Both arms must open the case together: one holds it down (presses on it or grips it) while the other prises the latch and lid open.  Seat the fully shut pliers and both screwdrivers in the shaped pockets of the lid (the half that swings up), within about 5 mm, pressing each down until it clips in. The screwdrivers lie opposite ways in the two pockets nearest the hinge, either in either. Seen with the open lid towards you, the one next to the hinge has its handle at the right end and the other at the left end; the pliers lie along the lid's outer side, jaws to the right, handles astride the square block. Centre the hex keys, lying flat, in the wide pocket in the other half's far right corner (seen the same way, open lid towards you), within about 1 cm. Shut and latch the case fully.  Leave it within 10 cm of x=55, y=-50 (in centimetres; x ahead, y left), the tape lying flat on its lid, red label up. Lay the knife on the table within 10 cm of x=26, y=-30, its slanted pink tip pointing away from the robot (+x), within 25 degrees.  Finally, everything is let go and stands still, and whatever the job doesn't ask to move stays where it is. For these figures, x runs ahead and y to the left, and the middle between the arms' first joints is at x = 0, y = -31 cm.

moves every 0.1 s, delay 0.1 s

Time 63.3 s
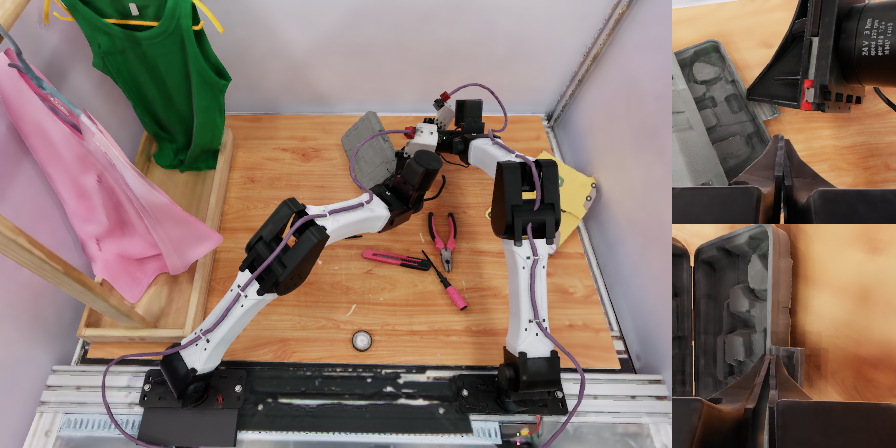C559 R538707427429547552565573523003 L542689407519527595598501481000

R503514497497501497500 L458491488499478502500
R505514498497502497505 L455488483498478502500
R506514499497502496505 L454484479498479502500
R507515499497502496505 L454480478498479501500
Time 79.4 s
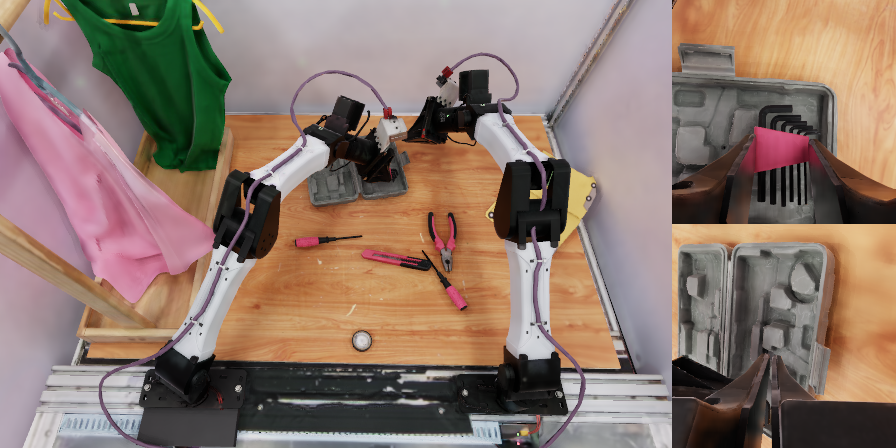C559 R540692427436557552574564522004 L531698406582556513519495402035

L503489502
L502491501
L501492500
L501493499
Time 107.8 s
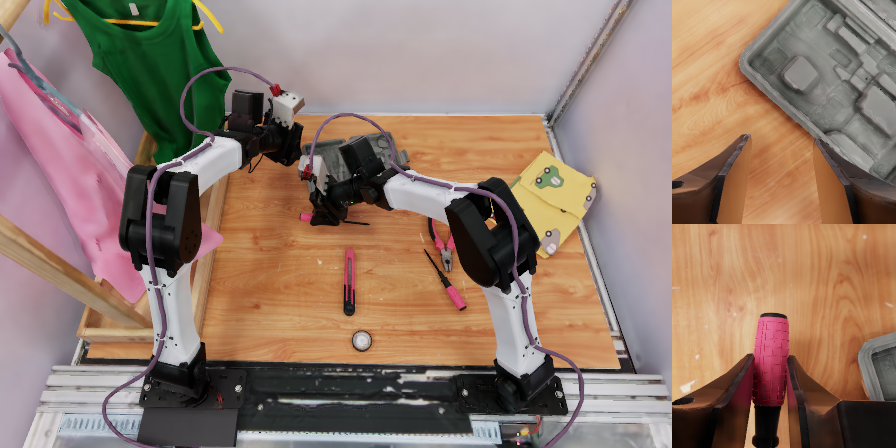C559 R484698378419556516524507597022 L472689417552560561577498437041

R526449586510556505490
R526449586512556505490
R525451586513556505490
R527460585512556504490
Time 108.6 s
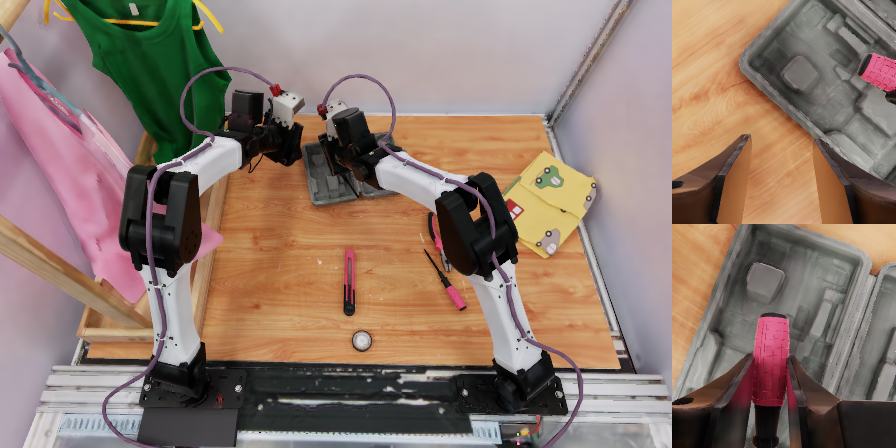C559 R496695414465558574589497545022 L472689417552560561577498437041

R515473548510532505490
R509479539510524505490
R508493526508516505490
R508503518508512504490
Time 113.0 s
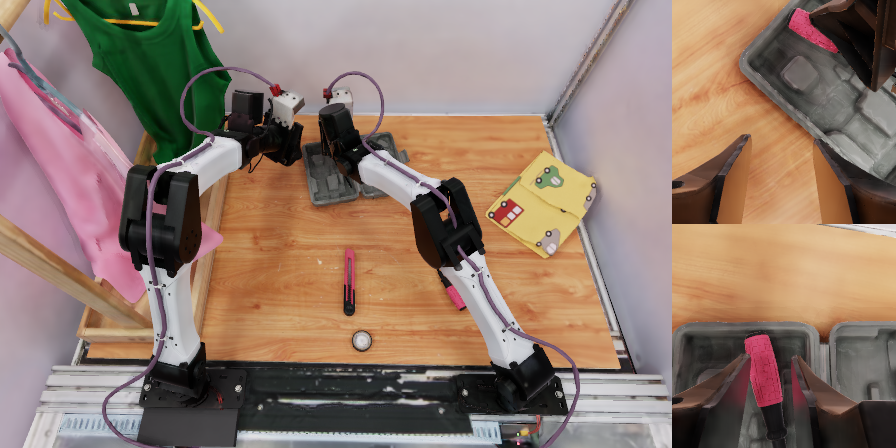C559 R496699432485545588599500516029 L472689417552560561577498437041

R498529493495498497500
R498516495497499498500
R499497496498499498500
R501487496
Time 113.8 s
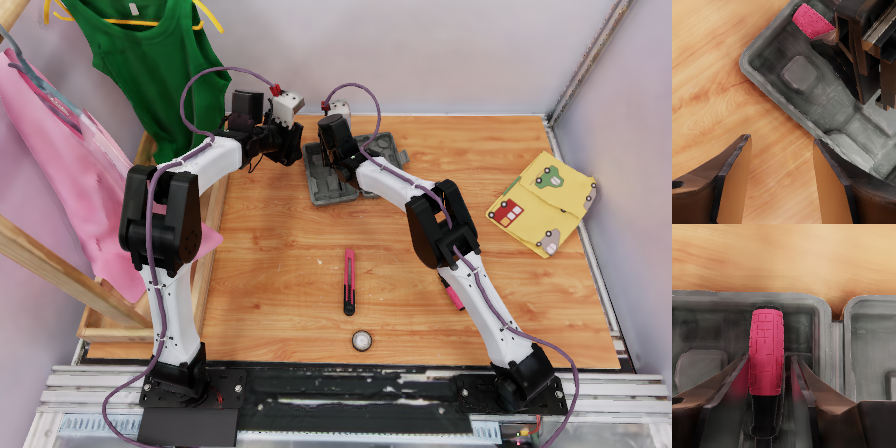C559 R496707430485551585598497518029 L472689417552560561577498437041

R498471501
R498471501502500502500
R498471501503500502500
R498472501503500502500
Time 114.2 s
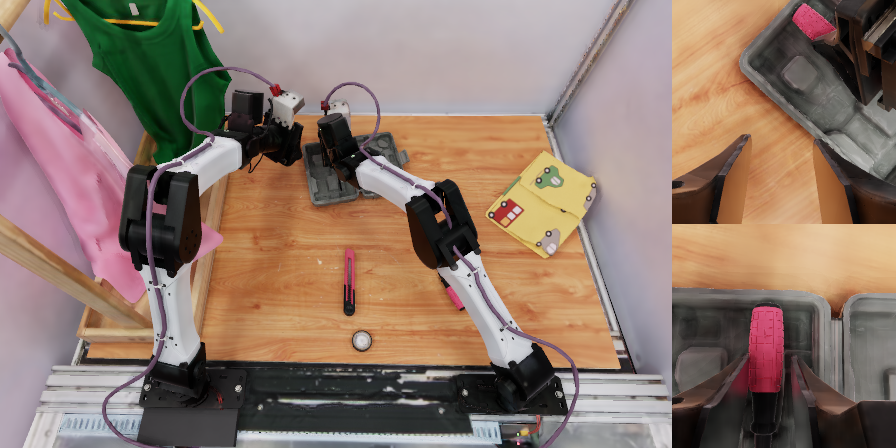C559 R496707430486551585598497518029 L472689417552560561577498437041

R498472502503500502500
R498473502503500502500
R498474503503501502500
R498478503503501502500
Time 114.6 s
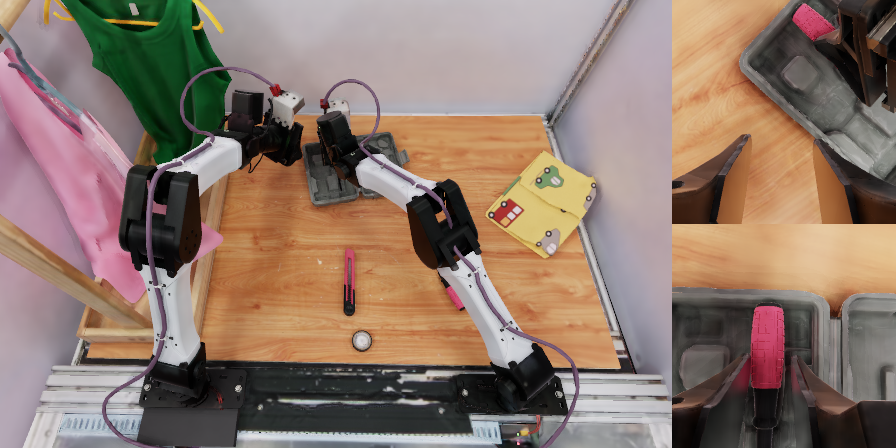C559 R496705429486552584598497519029 L472689417552560561577498437041

R499487503503501502500
hold
R502507500
R502511500
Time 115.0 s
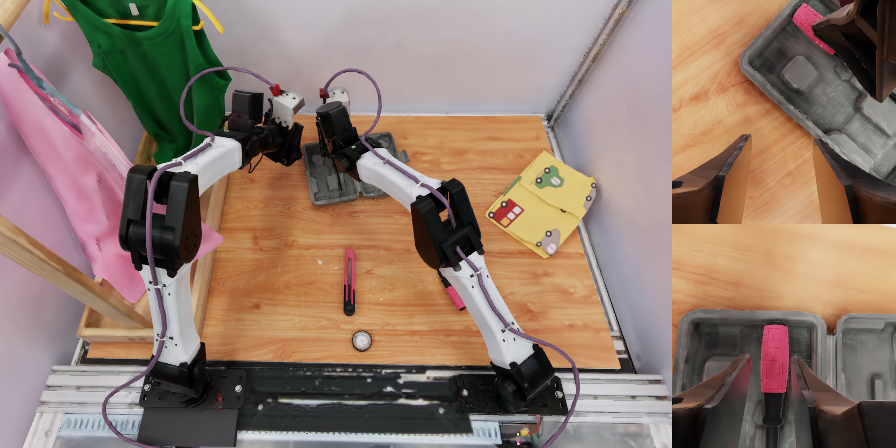C559 R495698430484548586598499519029 L472689417552560561577498437041

R502511500
R502510500
R502508500
R502506501
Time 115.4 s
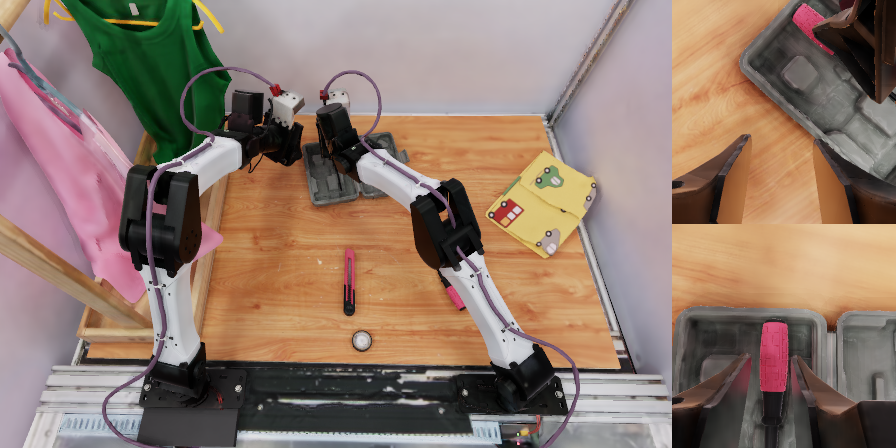C559 R495699430484549586598498519029 L472689417552560561577498437041

R502505501
R501504501
R501504500
R501505500
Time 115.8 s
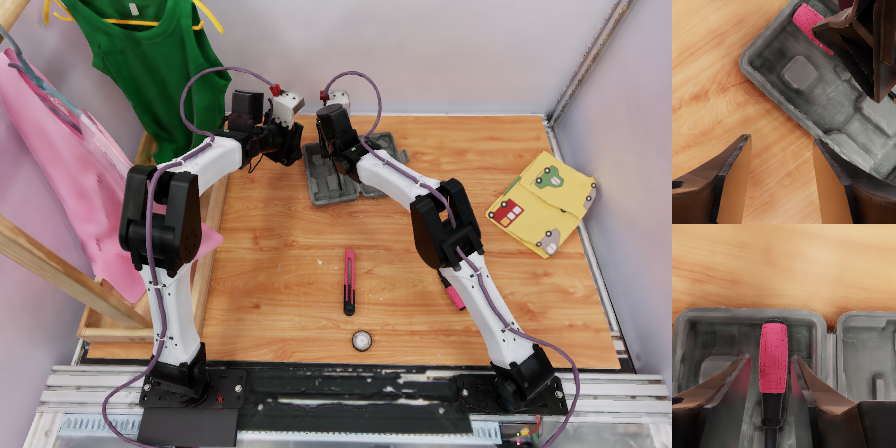C559 R495699430485548586598498518029 L472689417552560561577498437041

R501505500
R501505500
R500505499
R500502497500500500480
R500500495501500501480
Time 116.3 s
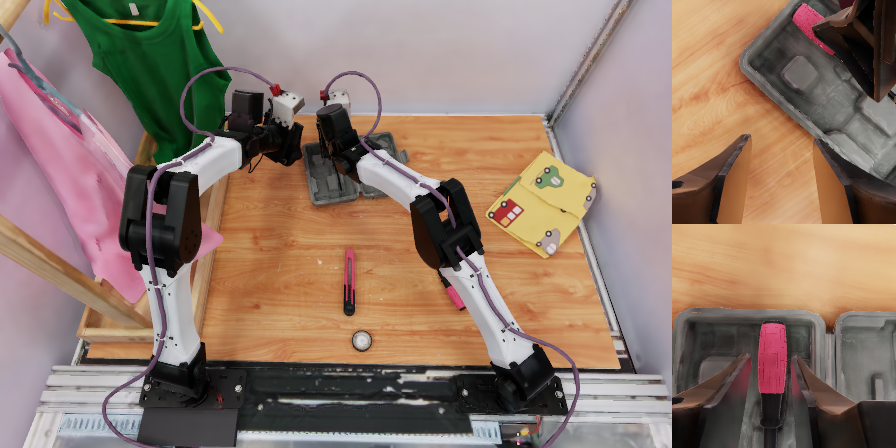C559 R495699430485548586598498518025 L472689417552560561577498437041

R502499489501500501486
R501490486
R501483483
R500484482500499501500
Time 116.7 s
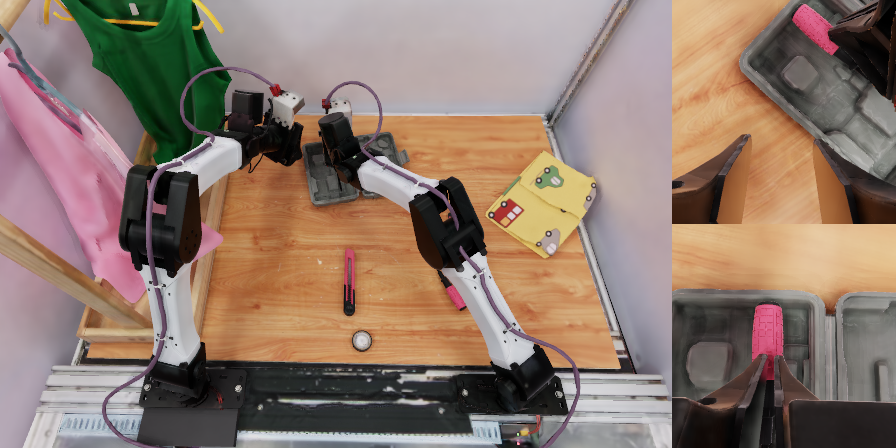C559 R497703427486549586598498518007 L472689417552560561577498437041

R498488489
R497490496
R497492501
R498493501
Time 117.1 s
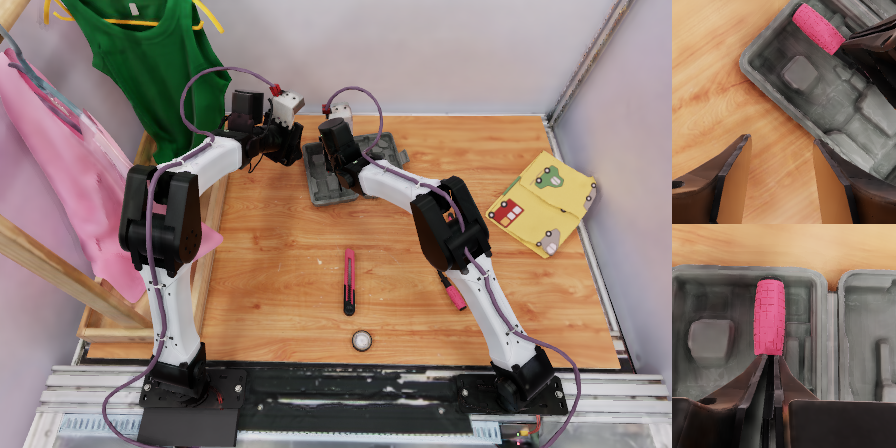C559 R497704424485550586598497518007 L472689417552560561577498437041

R498496501
R499500500
R499503499500500501500
R500505498
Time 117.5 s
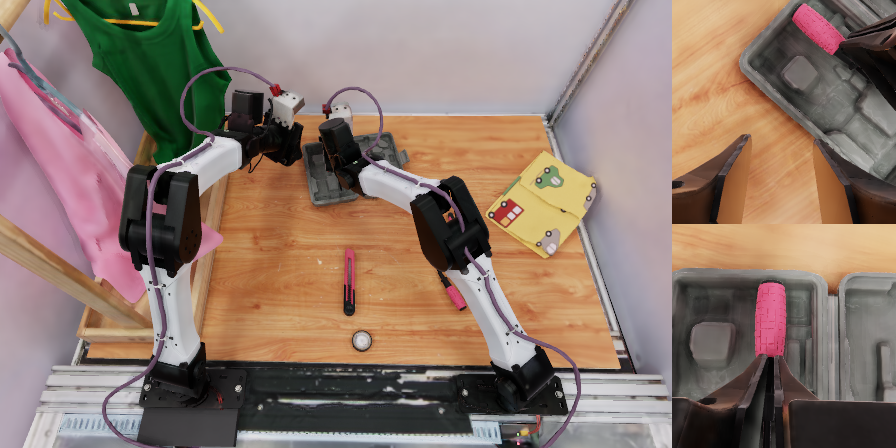C559 R497704424485549586598498518007 L472689417552560561577498437041

R500504498
R500504498
R500503498
R500503498
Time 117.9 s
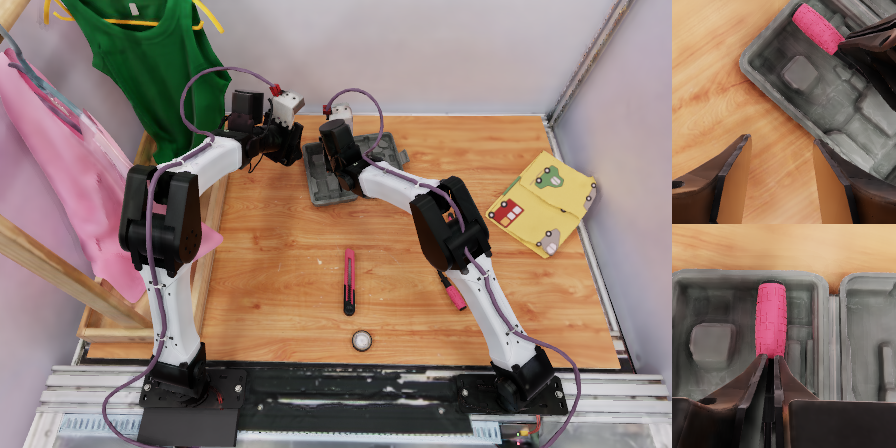C559 R496704424485548586598498518007 L472689417552560561577498437041

R500503498
R500503498
R500503498
R500503498
R500503498
R500503498
R500503498
R500503498
R500502499
R501502499
R501502499
R501502499
R500502499
R501502499
R501502499
R501502499
R501502499
R500502499
R500502499
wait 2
R504513493495499497500
R506524488492499495500
R507525488491499494500
R509532485489499493500
R510538482488499492500
R511541481487499491500
R512544480486499491500
R513547479486499490500
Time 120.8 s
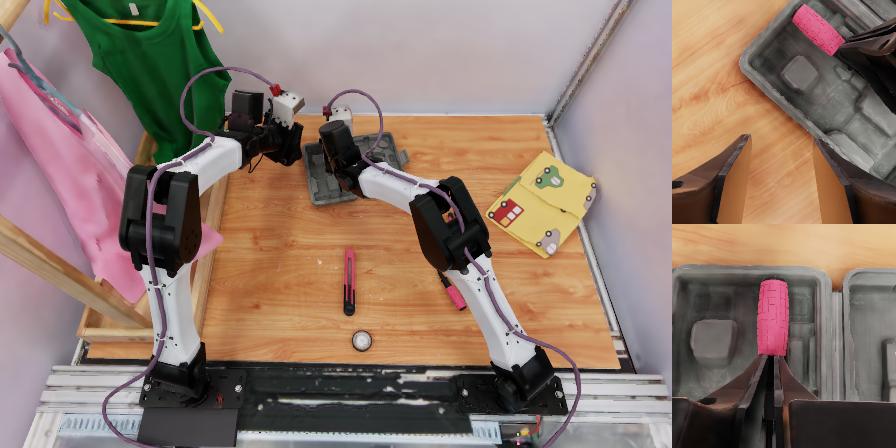C559 R496705424485549586598499518007 L472689417552560561577498437041

R512548479486499491500
R513549479486499491500
R513551478485499490500
R514554477484499490500
R514557476484499489500
R514557476484499489500
R514557476484499489500
R514557476484499489500
R514556476484499489500
R514556476484499489500
R514557476484499489500
R514557476484499489500
R514556477484499489500
R511544483488499492500
R507531489492500494500
R505519494495500496500
R503507498498500498500
R502496498498500498500
R501483500499500499500
R501470501500500499500
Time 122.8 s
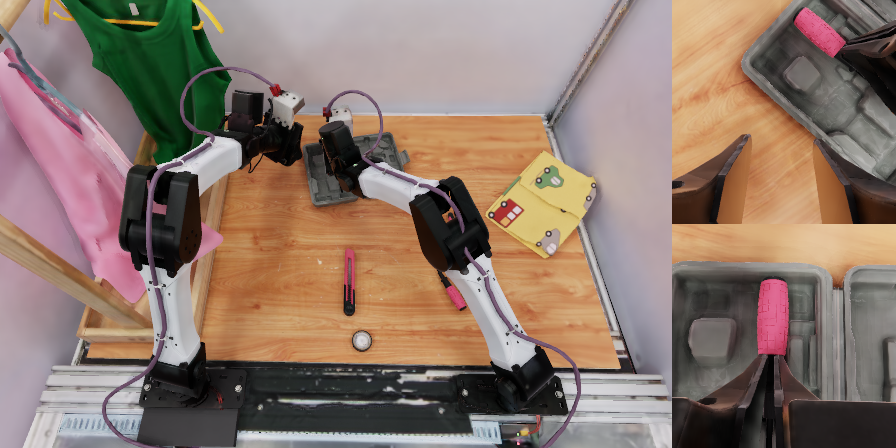C559 R497705423485550585598498518007 L472689417552560561577498437041

R500457503501500500500
R499458504
R498458506505501502500
R497458509507501504500
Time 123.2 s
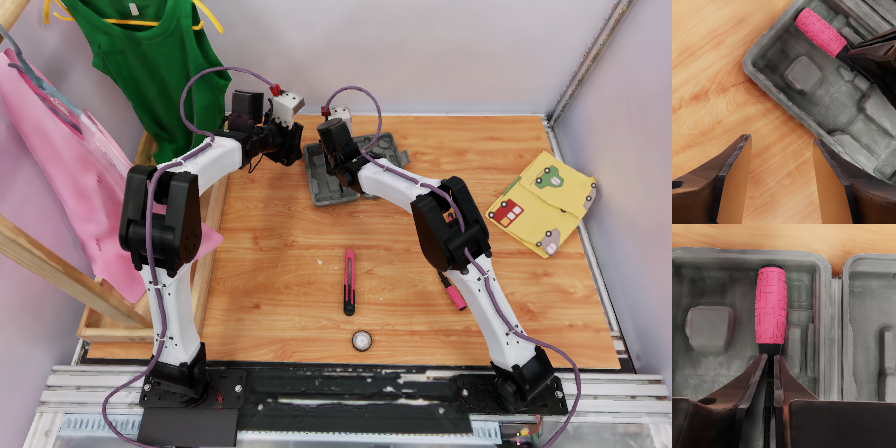C559 R498705421487555582598495519007 L472689417552560561577498437041

R496458510508501505500
R495458511508501505500
R495458511509501505500
R495459512509501505500
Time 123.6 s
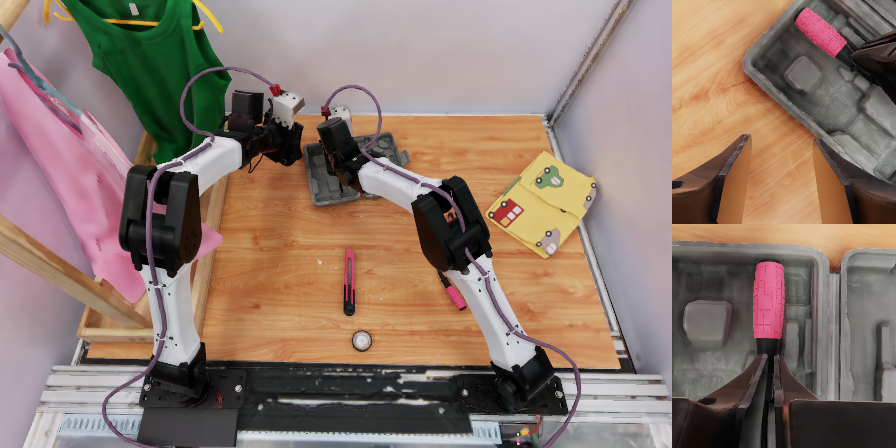C559 R498704421487556582598495519007 L472689417552560561577498437041

R496464510508501505500
R497475509506501504500
R499490505504501502500
R500503503
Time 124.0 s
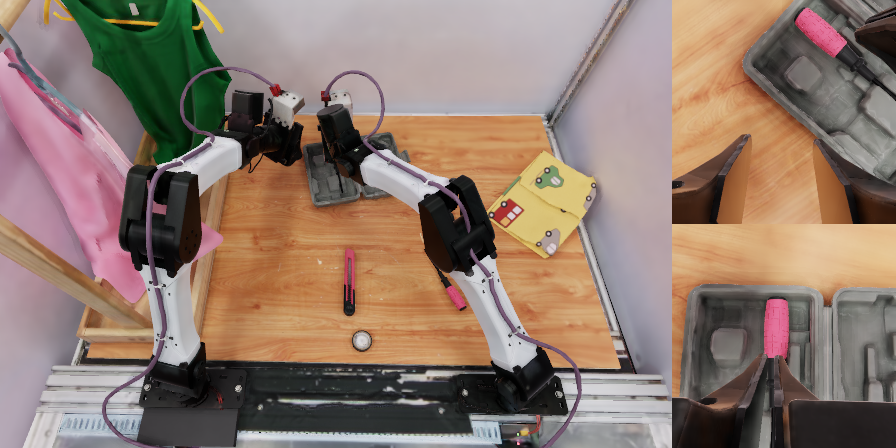C559 R496693423485550585598498519007 L472689417552560561577498437041

R501510501
R502511500
R501512499
R502513498
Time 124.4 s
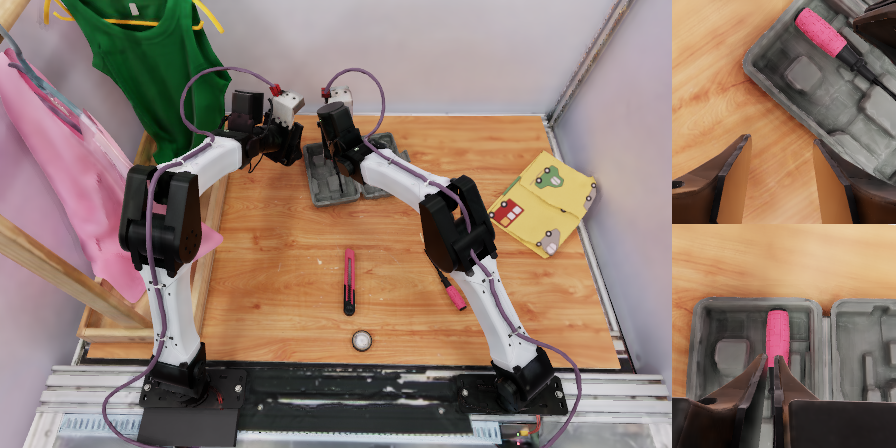C559 R496691424485547587598499518007 L472689417552560561577498437041

R502513498498499498500
R502513498497499498500
R501511498498499498500
R501509499
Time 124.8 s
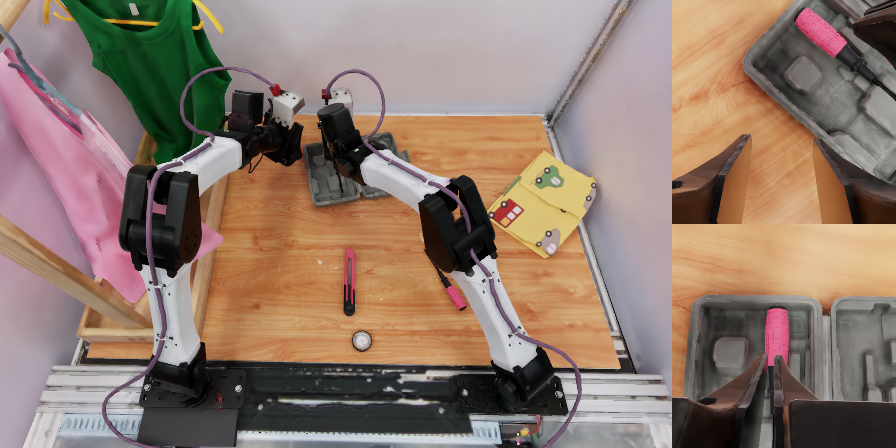C559 R496692424485548587598499518007 L472689417552560561577498437041

R501508499
R500508499
R500507499
R500506500
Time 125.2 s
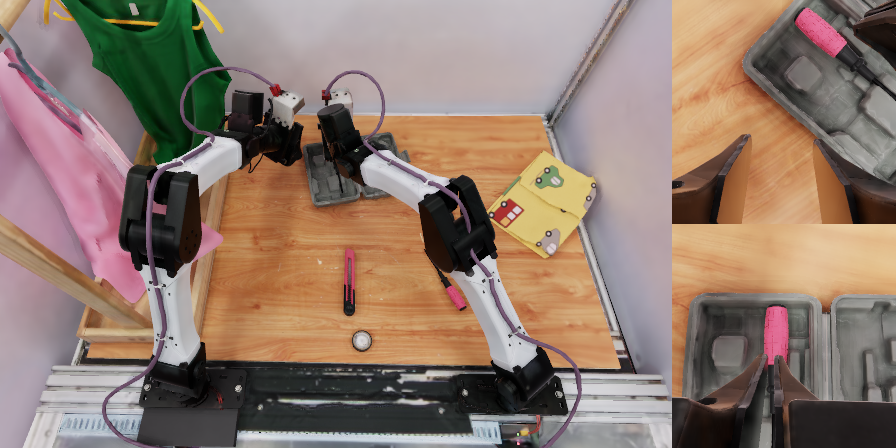C559 R496693424485548586598499518007 L472689417552560561577498437041

R500506500
R500506500
R503495495498499500538
R506484490497498500538
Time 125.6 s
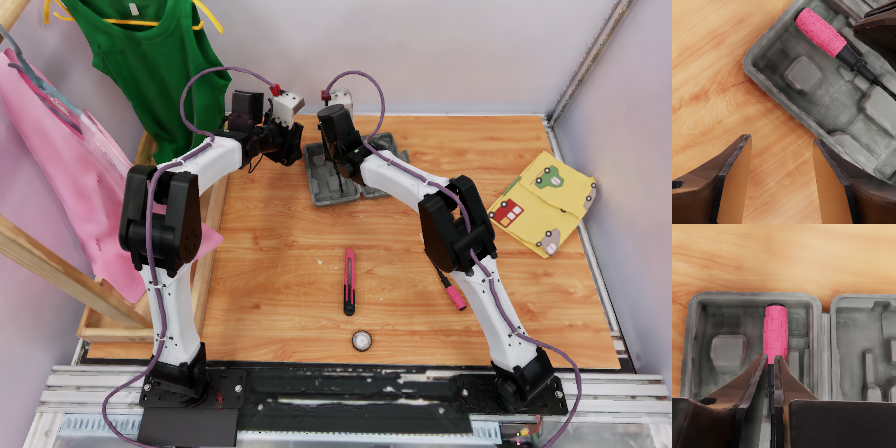C559 R496694424485548586598498518012 L472689417552560561577498437041

R512480479497496500527
R518474470498495501500
R527466457499493502500
R531454455501493504500
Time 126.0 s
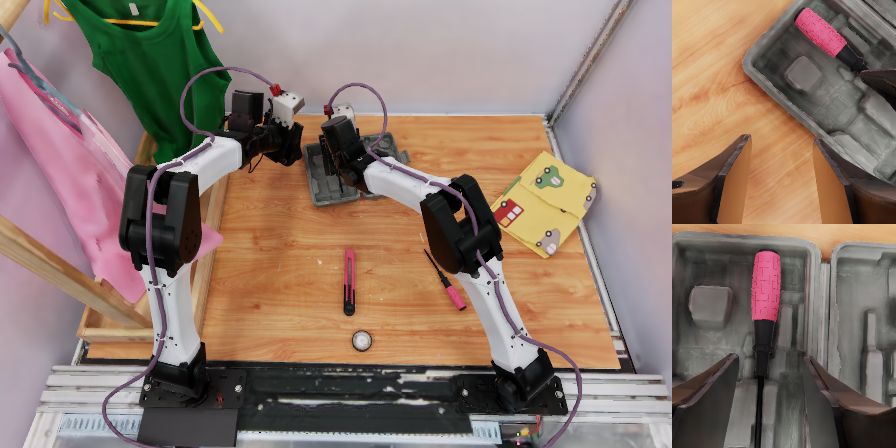C559 R501701415485558580597495522044 L472689417552560561577498437041

R536452452501493504500
R538457451501492504500
R540466447499492503500
R540474443498491502500
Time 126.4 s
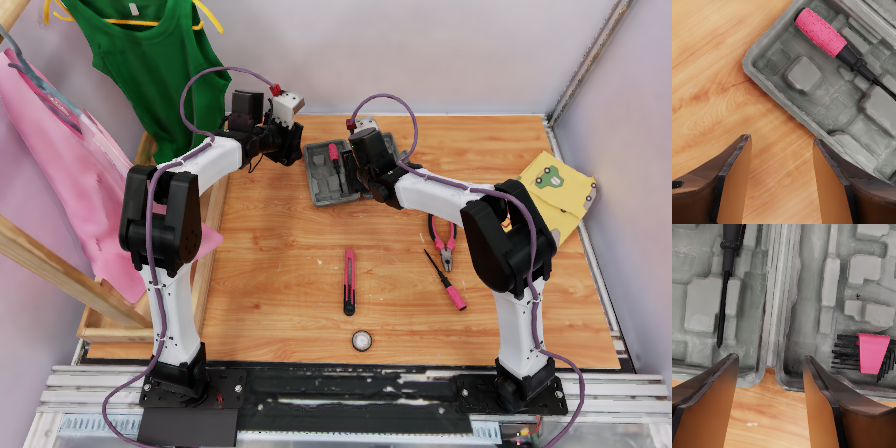C559 R514696397481563575596495528044 L472689417552560561577498437041

R540477442496491501500
R541480440495491501500
R542482438494491500500
R544487435493491499500
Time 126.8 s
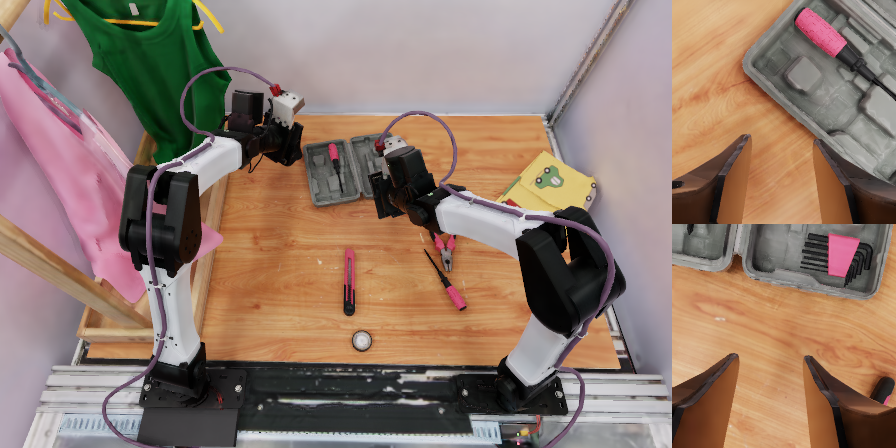C559 R528694379477568570594496535044 L472689417552560561577498437041

R544492433492490498500
R543496432491490498500
R542503432491489498500
R542510431490489498500
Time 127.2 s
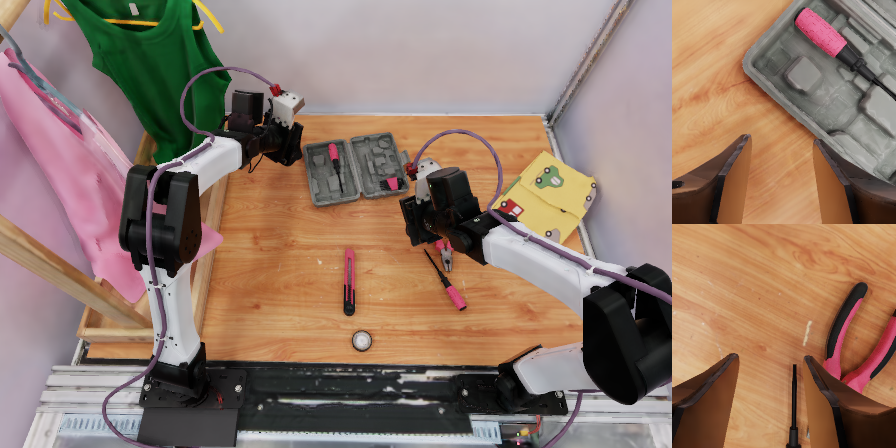C559 R543691360474572564591497541044 L472689417552560561577498437041

R541518432490489498500
R540523432490489498500
R535520444492493499500
R531517454495496499500
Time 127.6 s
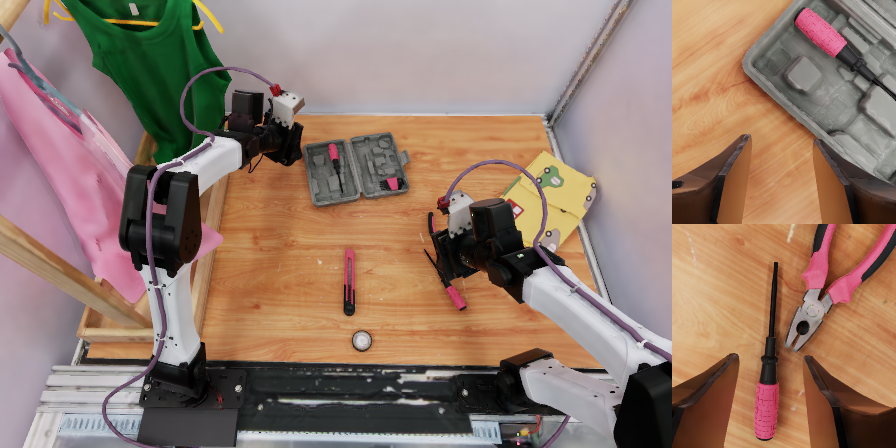C559 R559697339472577557588498547044 L472689417552560561577498437041

R517509472497497500500
R506505482497497501500
R498502489497496501500
R497501492497497502500
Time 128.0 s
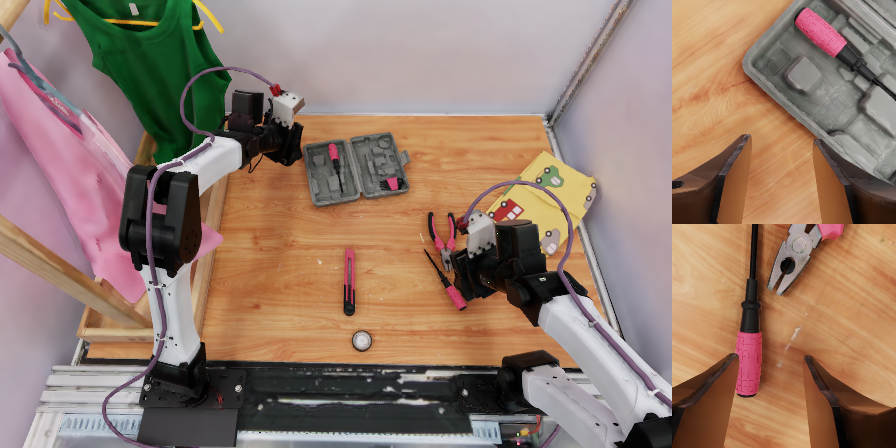C559 R564699334473578557588497547044 L472689417552560561577498437041

R497501492497498502500
R497501493497498502500
R497501494
R498499496
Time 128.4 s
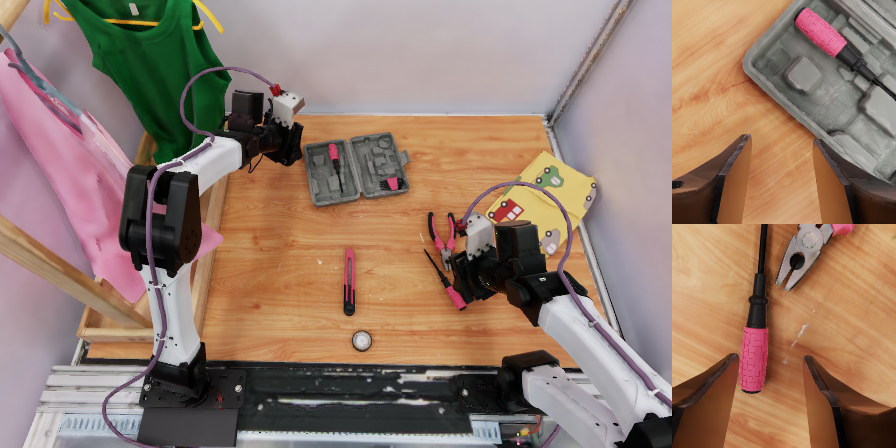C559 R564699333471579554587499549044 L472689417552560561577498437041

R499498499
R500498500
R500498502
R500498502
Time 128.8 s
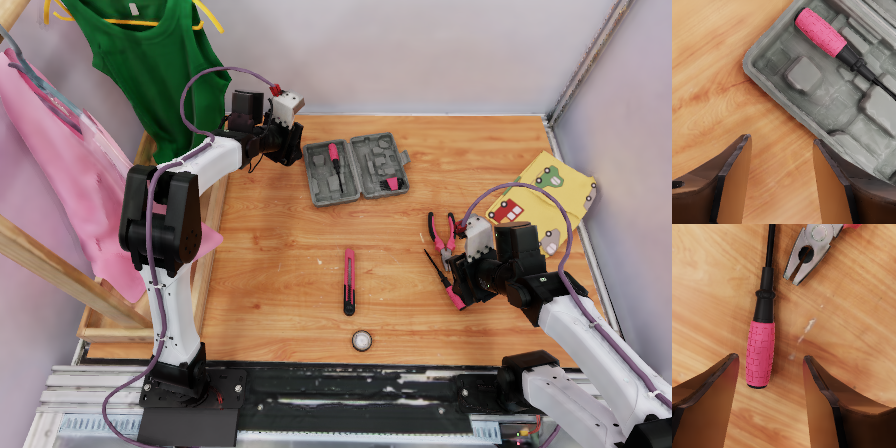C559 R563700332470579553587500550044 L472689417552560561577498437041

R500498502
R501498502
R501498502
R500498502
R500498502
R500499502
R500499502
R500499502
R500499502
R500499502
R500499502
R500499502
R500499502
R499500504502507500500
R497501506502514500500
R492503506503513500500
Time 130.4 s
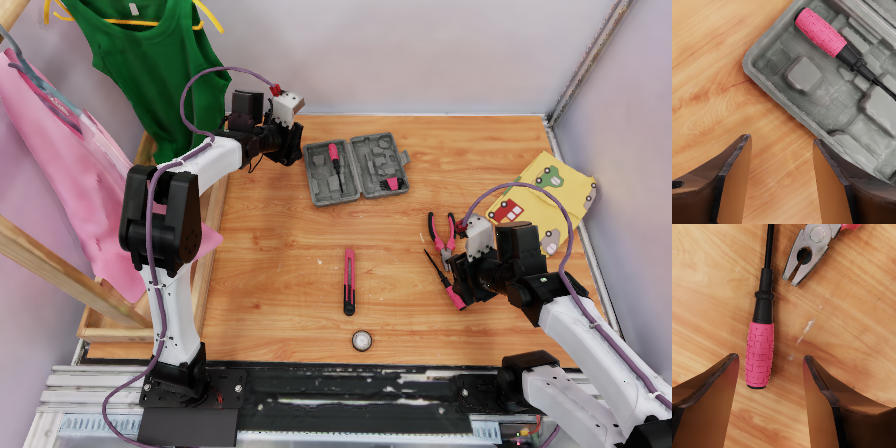C559 R563699332470579554588500548044 L472689417552560561577498437041

R487506503502510501500
R492514502502507501500
R498523501501507501500
R502527500500506500500
